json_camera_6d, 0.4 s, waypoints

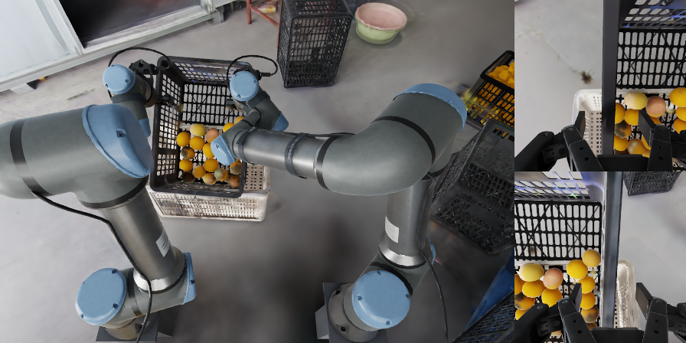R -33 -228 1065, 1 -2 100, 100 5 -1, 66. L -360 -247 1065, 1 -2 100, 100 5 0, 66. Camera 1288, 2 -55 -83
{"right": {"position": [-0.033, -0.228, 1.065], "rotation": [0.047, -0.999, -0.020, 0.999, 0.047, -0.006], "gripper": 0.066}, "left": {"position": [-0.360, -0.247, 1.065], "rotation": [0.049, -0.999, -0.025, 0.999, 0.049, -0.005], "gripper": 0.066}}

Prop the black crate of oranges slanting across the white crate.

{"right": {"position": [-0.033, -0.227, 0.976], "rotation": [0.049, -0.999, -0.022, 0.999, 0.049, -0.006], "gripper": 0.066}, "left": {"position": [-0.361, -0.246, 0.976], "rotation": [0.047, -0.999, -0.025, 0.999, 0.047, -0.001], "gripper": 0.066}}
